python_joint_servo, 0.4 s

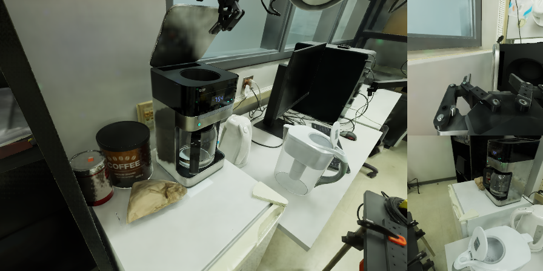R joints 4 13 0 -95 -29 153 -51, 791 27 624, 74 -17 -66, -64 15 -76, 88. Camera 436 523 645, 46 -70 -55, -81 -59 8
arm.servo_j([0.069, 0.221, -0.008, -1.662, -0.501, 2.665, -0.894])
arm.gripper.move(0.088)

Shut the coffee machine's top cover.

arm.servo_j([0.116, 0.120, -0.044, -1.876, -0.680, 2.678, -0.635])
